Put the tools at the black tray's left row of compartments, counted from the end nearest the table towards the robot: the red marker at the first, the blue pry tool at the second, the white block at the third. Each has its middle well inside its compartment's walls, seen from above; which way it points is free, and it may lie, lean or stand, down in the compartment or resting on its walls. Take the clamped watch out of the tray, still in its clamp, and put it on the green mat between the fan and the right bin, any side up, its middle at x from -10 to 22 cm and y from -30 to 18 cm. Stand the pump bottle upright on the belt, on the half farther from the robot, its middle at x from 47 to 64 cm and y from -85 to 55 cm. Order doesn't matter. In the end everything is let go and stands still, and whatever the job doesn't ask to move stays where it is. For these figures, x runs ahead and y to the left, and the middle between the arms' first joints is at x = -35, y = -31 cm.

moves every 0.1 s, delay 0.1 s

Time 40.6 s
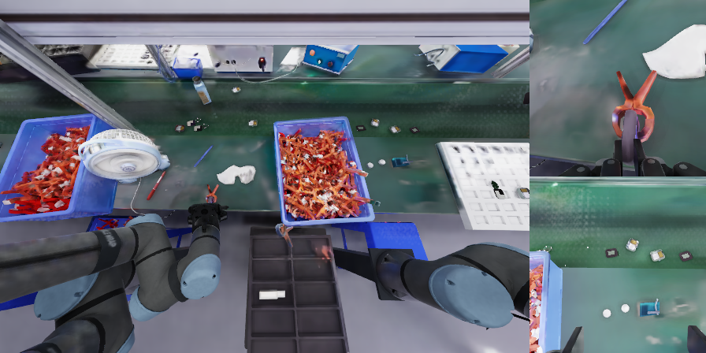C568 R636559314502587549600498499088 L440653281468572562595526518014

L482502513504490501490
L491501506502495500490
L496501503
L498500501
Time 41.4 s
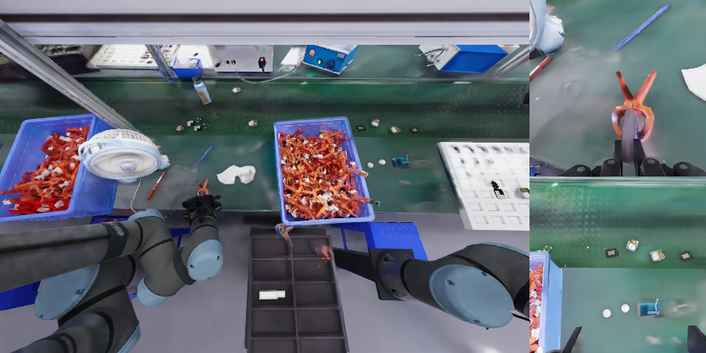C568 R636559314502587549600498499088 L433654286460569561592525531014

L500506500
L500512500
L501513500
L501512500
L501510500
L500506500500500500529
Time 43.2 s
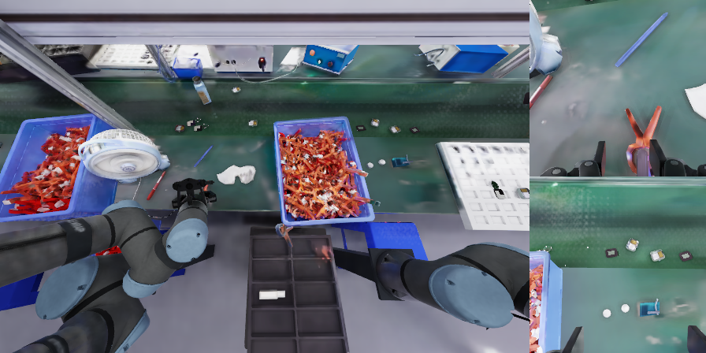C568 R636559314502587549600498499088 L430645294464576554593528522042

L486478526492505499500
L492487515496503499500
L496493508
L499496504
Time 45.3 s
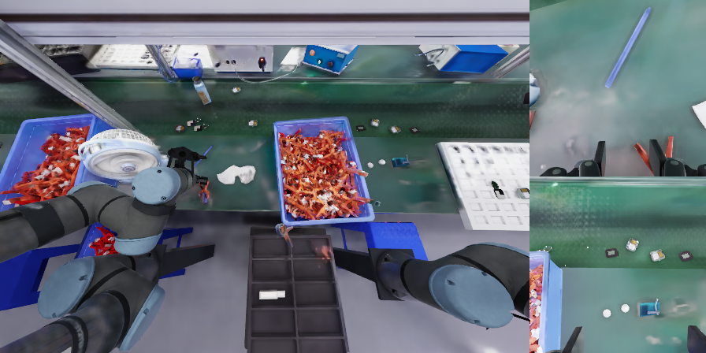C568 R636559314502587549600498499088 L424645308478589539596527494042

L492519537488525490500
L490516539490525489500
L488513540493525488500
L487510540496525488500
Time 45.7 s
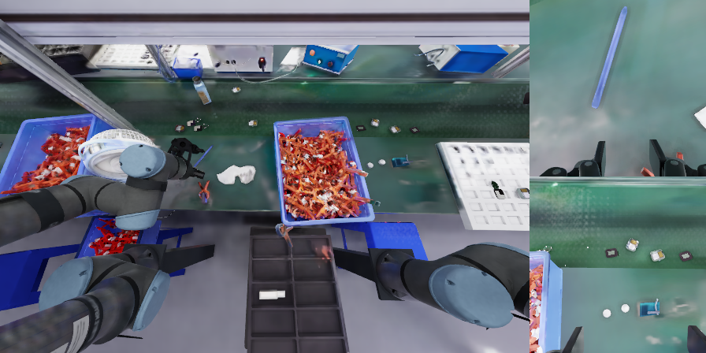C568 R636559314502587549600498499088 L423650315490594532595519475042

L486506539499523489500
L485504536502521490500
L486501532503518491500
L487500527503515493500
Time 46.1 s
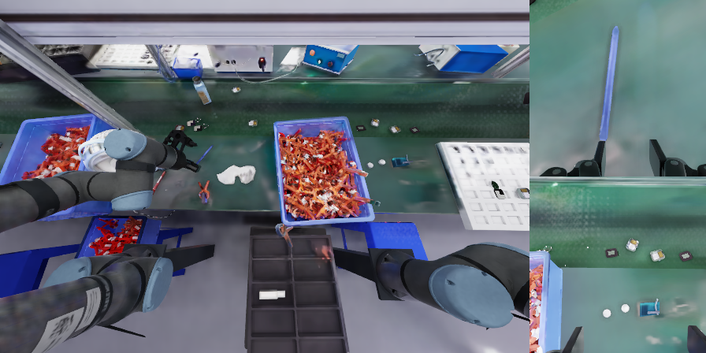C568 R636559314502587549600498499088 L420652324505596529589509456042

L490499520503511495500
L493499513502507496500
L495499508502504498500
L497500505
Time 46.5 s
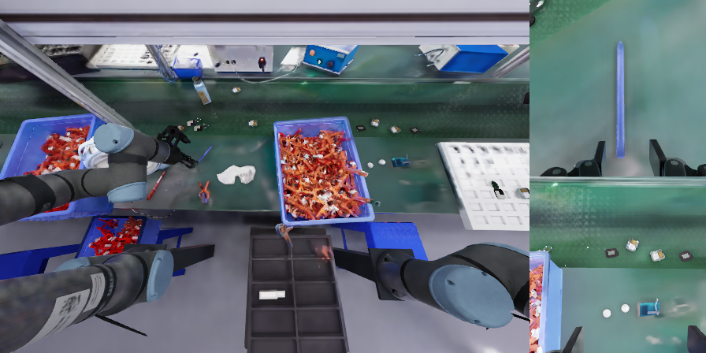C568 R636559314502587549600498499088 L417652331514594530584505445042

L498500503
hold
hold
hold
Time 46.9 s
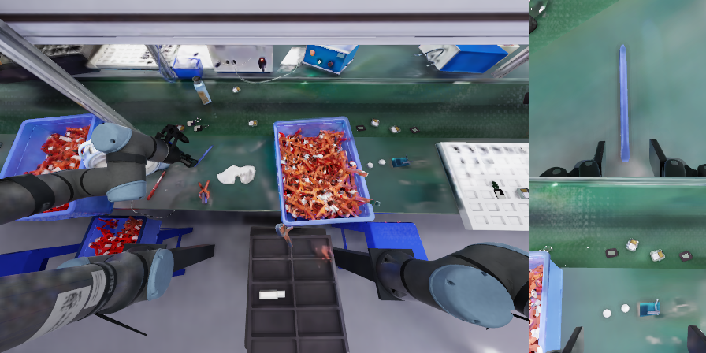C568 R636559314502587549600498499088 L416652332515594531583505444042

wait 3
L503503503
L505507508
L508510512
L509512516
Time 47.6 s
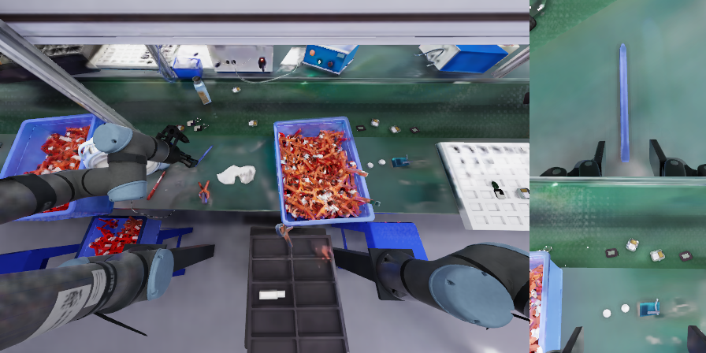C568 R636559314502587549600498499088 L417653332515594531583505444042

L510513517
L508511515
L509511515
L509511516
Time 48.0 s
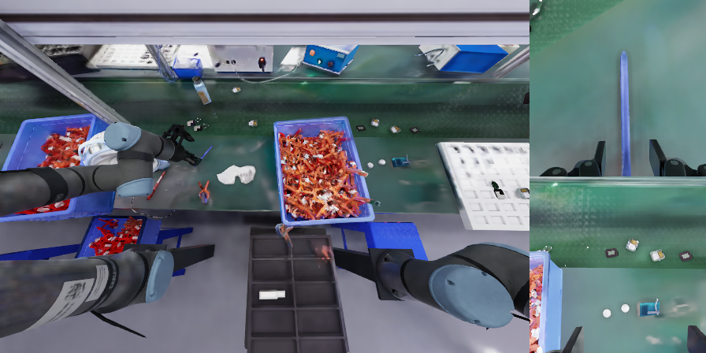C568 R636559314502587549600498499088 L419656335515594531583505444042

L510512517
L511513517
L511514518
L509510514
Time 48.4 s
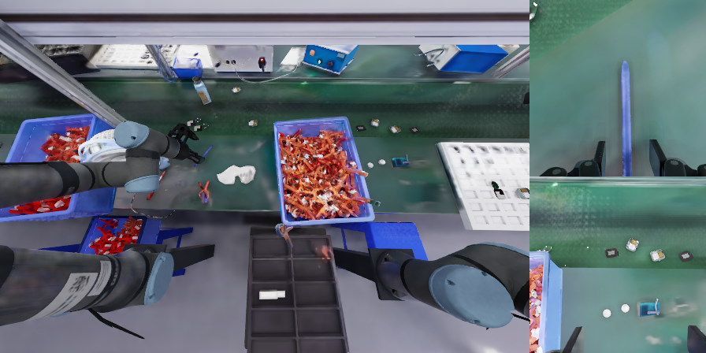C568 R636559314502587549600498499088 L421659339515594531583505444042

L507508511500500500490
L505505508500500500490
L503503505500500500460
L502501504500500500460
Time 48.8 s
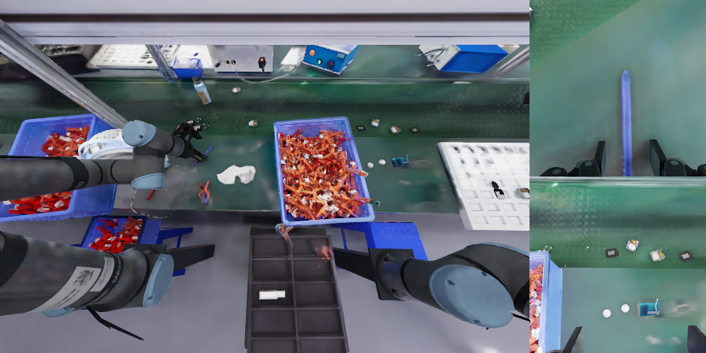C568 R636559314502587549600498499088 L423661342515594531583505444040

L501500503500500500463
L501499502500500500468
L501496500500500500475
L500496500500500500490
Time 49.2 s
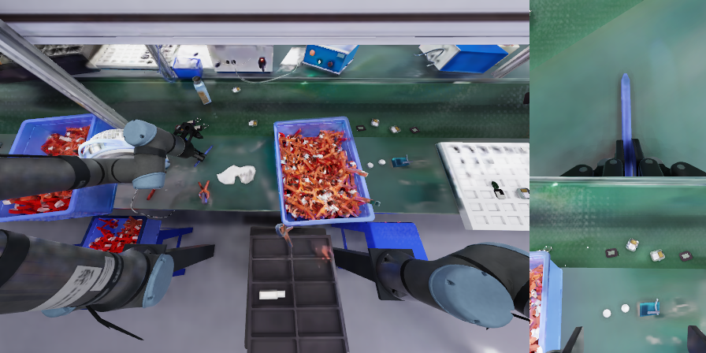C568 R636559314502587549600498499088 L423661342516594531583504444011

L500496500500500500492
L501495500500500500492
L503487499500500500492
L506478498
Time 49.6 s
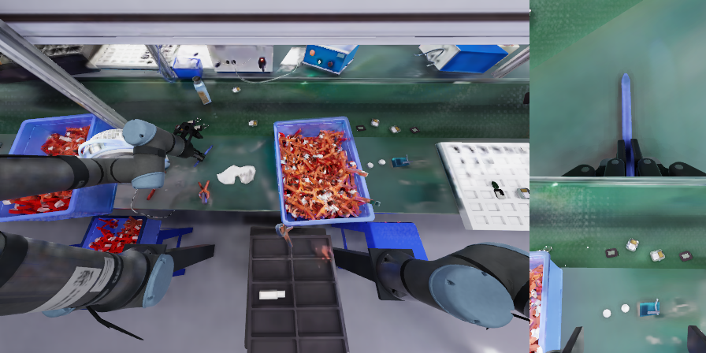C568 R636559314502587549600498499088 L423661342516594530583504444008

L515462493500507500492
L524449487499514500492
L533440481499521500492
L540436477498526500492
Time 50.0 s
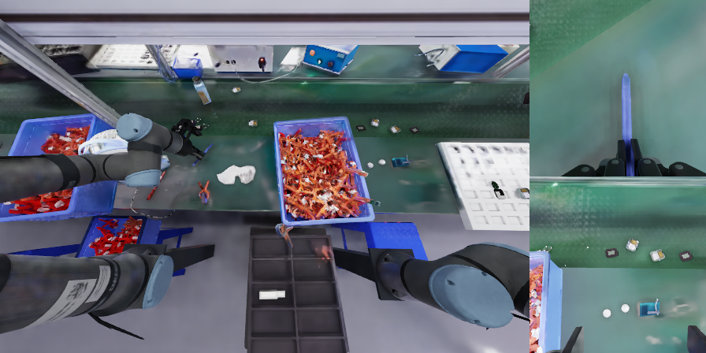C568 R636559314502587549600498499088 L426654340517594529580504441008

L532449481499521500492
L523464487499515500492
L514479492500509500492
L507488496500505500492
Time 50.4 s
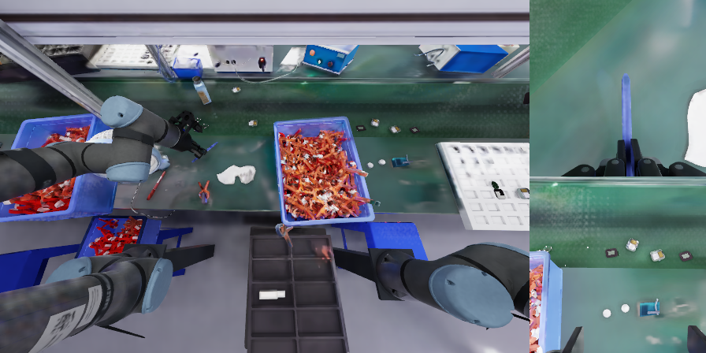C568 R636559314502587549600498499088 L433642336522595524569503428008

L504494499
L502496500
L502497501
L501498501
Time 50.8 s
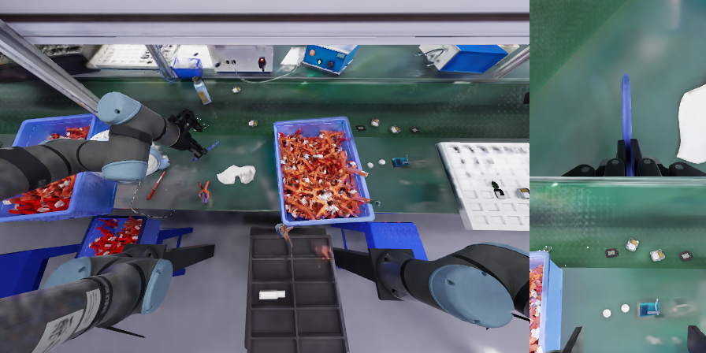C568 R636559314502587549600498499088 L435640335522595524567503425008

hold
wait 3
L506504493
L525512474499504500492
L549524444499510501492
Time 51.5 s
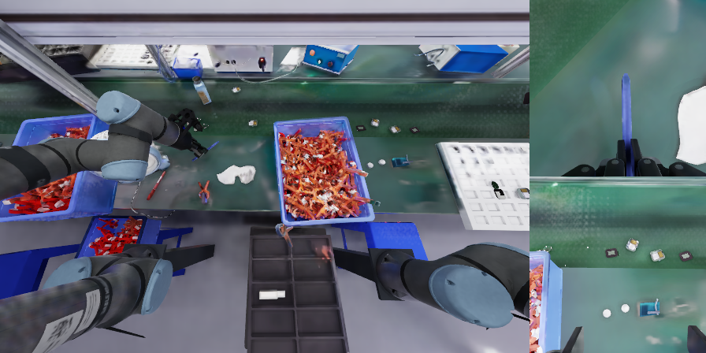C568 R636559314502587549600498499088 L435639335522594524566503425008

L572536409498517501492
L562531419498515501492
L567537393498519501492
L564540372498522501492
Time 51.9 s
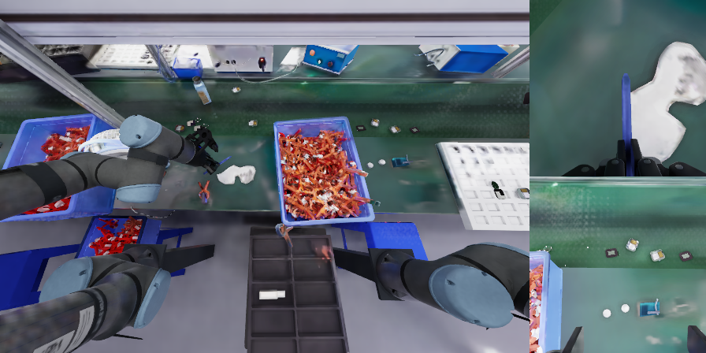C568 R636559314502587549600498499088 L448645321524595521559503420008

L550533393498518501492
L544535377498520501492
L532533374498520501492
L522526400499516501492
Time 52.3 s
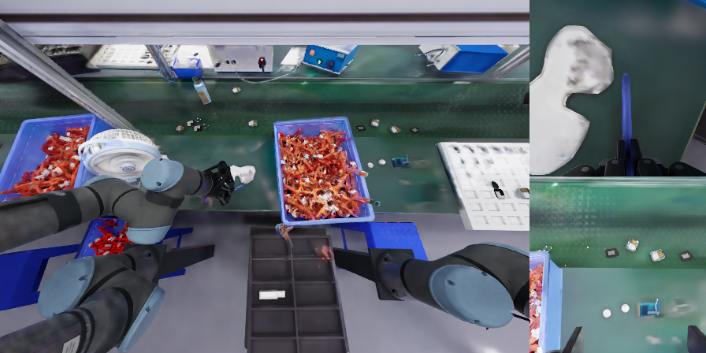C568 R636559314502587549600498499088 L463654291526595514544501410008

L514523405499515501492
L507518426499512501492
L503512448499508501492
L500508467499505500492
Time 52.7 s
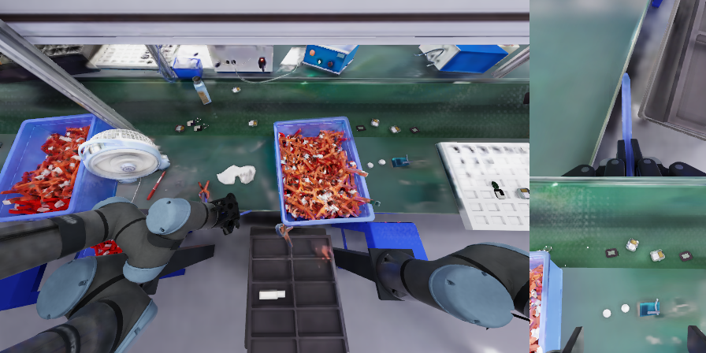C568 R636559314502587549600498499088 L468659270527596511533501406008

L499505482
L499503491
L499501495
L499501497
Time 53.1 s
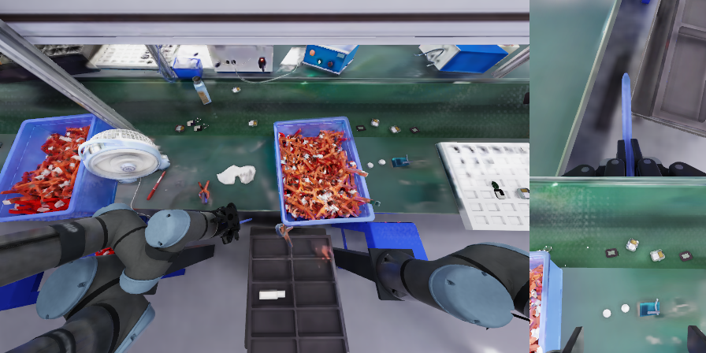C568 R636559314502587549600498499088 L468661262528596509529500404009

hold
hold
hold
L504501499500501501492
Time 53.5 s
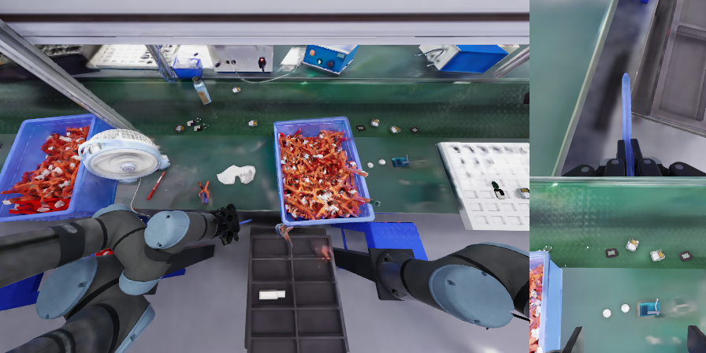C568 R636559314502587549600498499088 L468662262528596508529500404009

L516505495500503501492
L532513488500506501492
L552523477500509501492
L569537462500511501492
L582551444500514501492
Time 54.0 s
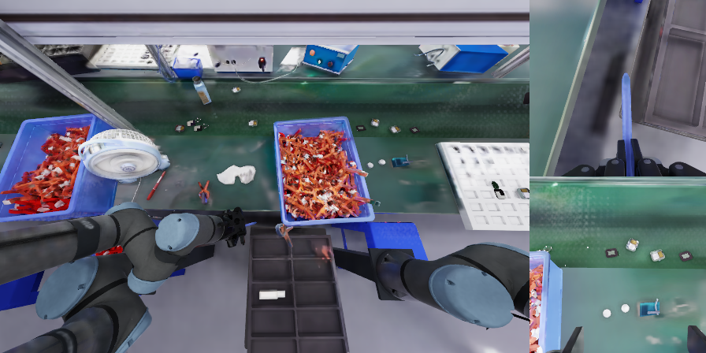C568 R636559314502587549600498499088 L472663260527596507526500403009

L587565425500515501492
L567555436500512501492
L562563424500512500492
L554569415500512500492
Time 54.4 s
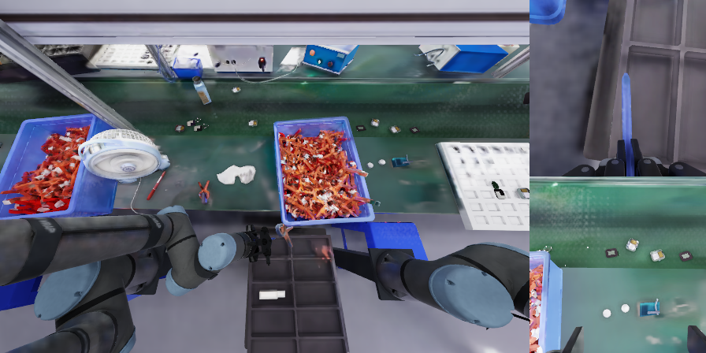C568 R636559314502587549600498499088 L493677244527596504513500401009

L547574408500512500492
L534559427500509500492
L524555433500508500492
L515542449500506500492
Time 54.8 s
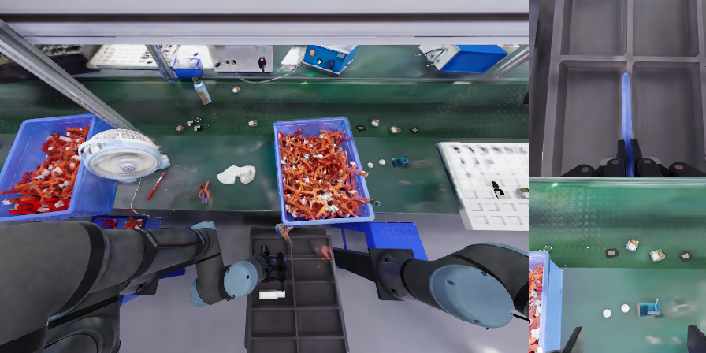C568 R636559314502587549600498499088 L505692225528596501504500400009

L509529465500504500492
L506519478
L503510489
L502506495
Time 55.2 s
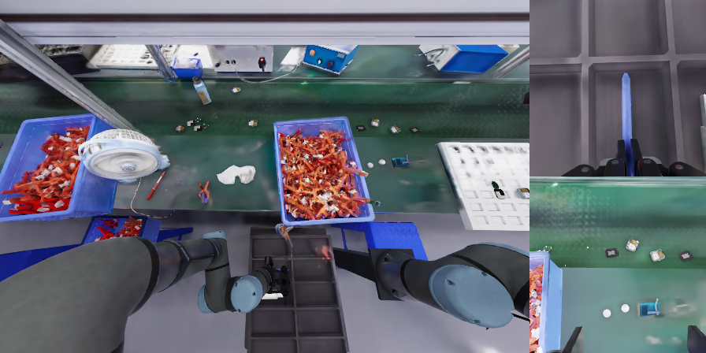C568 R636559314502587549600498499088 L508700215528596500500500400009

L501503498
L501502499
hold
hold
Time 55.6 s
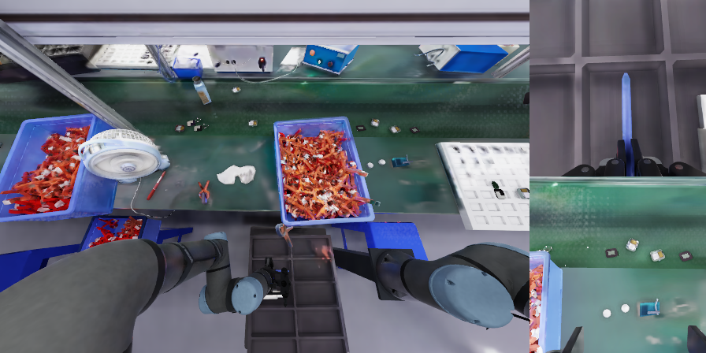C568 R636559314502587549600498499088 L508701214528596500499500400009

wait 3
L498505500
L496511500
L494516500
L493520499
L493518499
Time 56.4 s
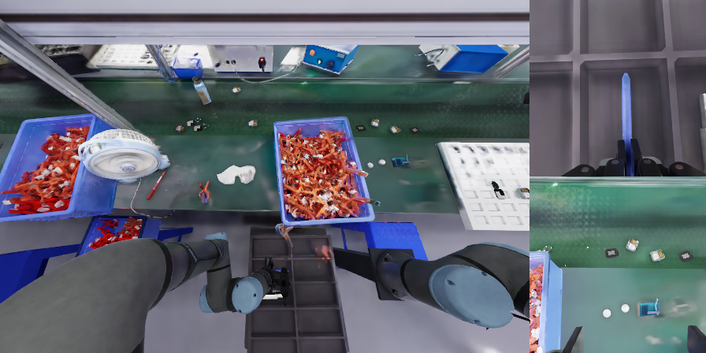C568 R636559314502587549600498499088 L508703214528596500499500400009

L495514500
L497510500
L498506500500500500522
L499504501500500500522
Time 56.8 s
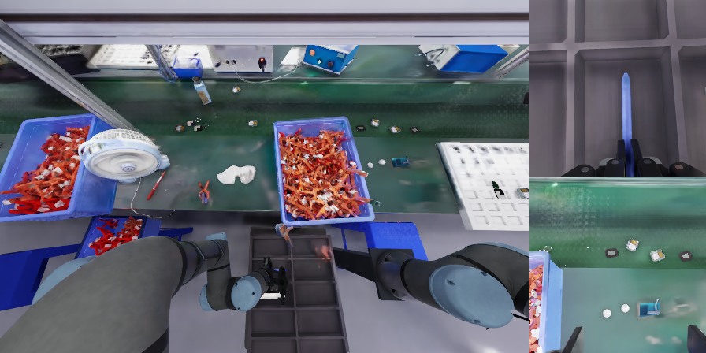C568 R636559314502587549600498499088 L506707213528596500499500400009

L499501501500500500522
L500500501500500500522
L497490501500500500518
L494480502
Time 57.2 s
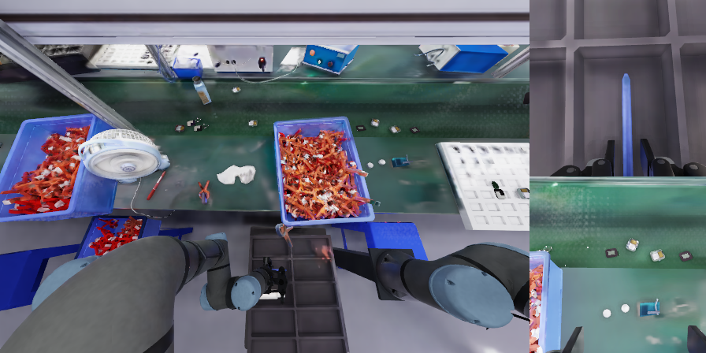C568 R636559314502587549600498499088 L506708214528596500499500400028

L485462504499492500506
L477447506498484500506
L468438508497477500506
L462433510496472500506
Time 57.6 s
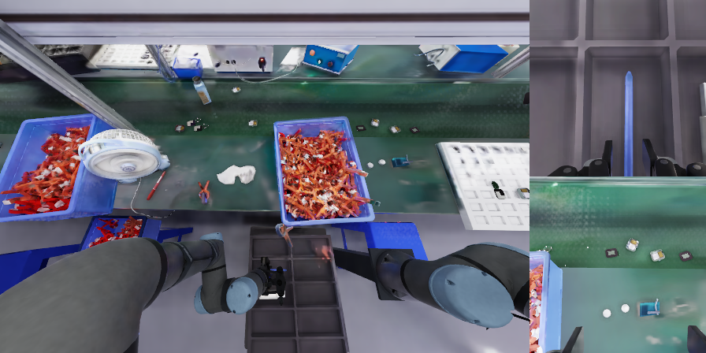C568 R636559314502587549600498499088 L503700214527596501505499400031

L457431511496469500500
L454431512496468500500
L451432513496467500500
L450433513496467500500
